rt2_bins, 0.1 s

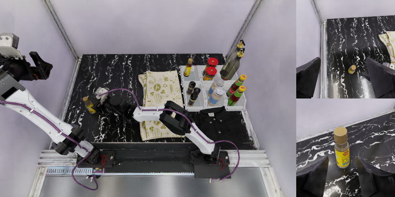R 266 316 143, 40 91 -9, 92 -40 0, 54. L 249 439 475, 95 -9 -30, -9 -100 1, 86. Camera -189 13 951, 51 1 -86, 0 -100 -1

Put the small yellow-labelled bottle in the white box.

0 128 129 127 127 128 128 99 128 128 128 128 128 128 0
